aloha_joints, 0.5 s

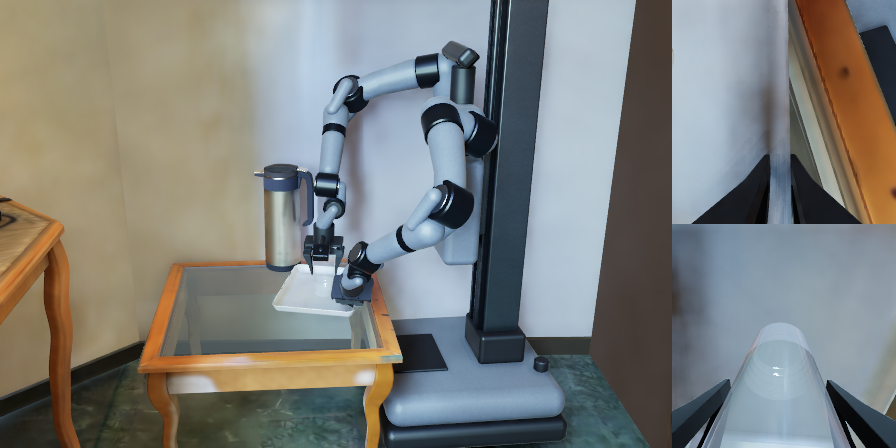R joints -78 12 -109 -88 69 46 -5, 331 -36 73, 0 -1 -100, 98 -18 0, 61. L joints -27 60 -70 -110 -4 3 -42, 258 65 20, -17 -58 -80, -96 29 0, 12. Camera 493 1797 880, -10 -93 -34, -99 11 0
[-0.471, 1.043, -1.221, -1.927, -0.067, 0.058, -0.734, 0.14, -1.357, 0.212, -1.901, -1.528, 1.208, 0.799, -0.086, 0.68]

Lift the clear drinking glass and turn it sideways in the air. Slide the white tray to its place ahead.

[-0.471, 1.043, -1.221, -1.927, -0.067, 0.058, -0.734, 0.00, -1.517, 0.285, -1.864, -1.662, 1.262, 0.842, -0.134, 0.22]
